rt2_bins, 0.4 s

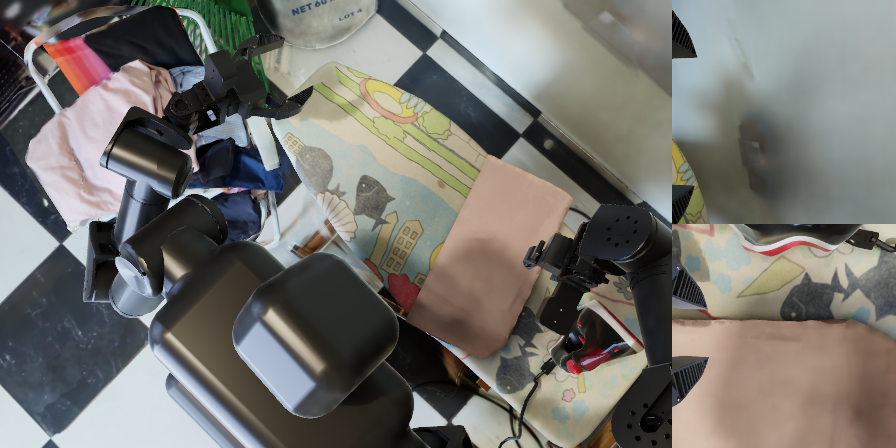R 417 -214 84, 0 0 -100, -28 96 0, 39. L 372 335 193, 93 -26 -24, -28 -96 -4, 94. Camera 77 -18 1221, 12 11 -99, 69 -73 0

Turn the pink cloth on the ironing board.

0 133 124 111 129 127 126 149 128 128 128 128 128 128 0
